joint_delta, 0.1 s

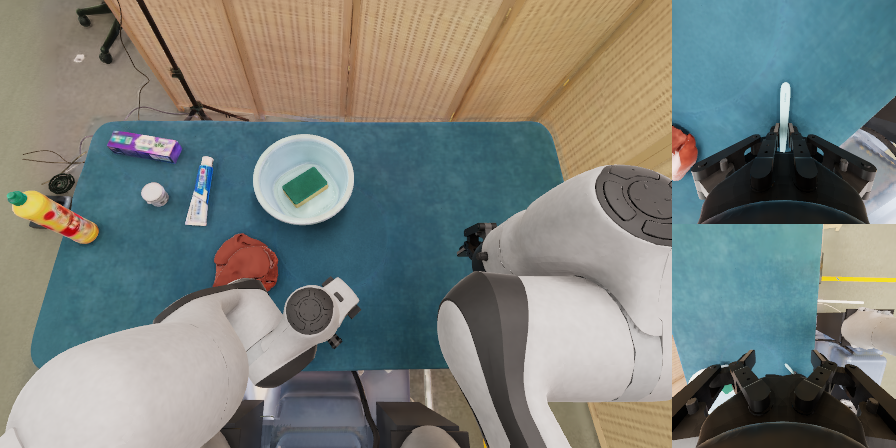R joints 1 -41 0 -153 0 112 45, 333 -249 313, 2 0 -100, -100 -1 -2, 85. L joints -20 10 -19 -160 13 169 -49, 280 -3 22, 0 -2 -100, -73 -68 1, 12. Camera 228 -27 850, 35 -1 -94, 2 -100 2

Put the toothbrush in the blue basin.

L538423438486398439585488
